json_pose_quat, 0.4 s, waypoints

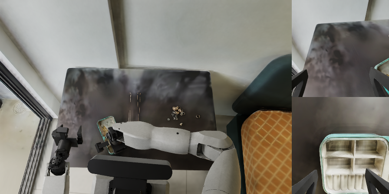R 370 131 49, -4 12 -99, 86 51 3, 65. L 412 346 160, 94 2 -34, 1 -100 -4, 89. Camera 63 -33 1276, 44 2 -90, 7 -100 1
{"right": {"position": [0.370, 0.131, 0.049], "rotation": [0.045, -0.491, -0.869, -0.042], "gripper": 0.065}, "left": {"position": [0.412, 0.346, 0.160], "rotation": [0.018, -0.818, 0.008, -0.575], "gripper": 0.089}}

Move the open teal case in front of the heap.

{"right": {"position": [0.362, 0.131, 0.033], "rotation": [0.048, -0.490, -0.870, -0.039], "gripper": 0.066}, "left": {"position": [0.412, 0.347, 0.160]}}
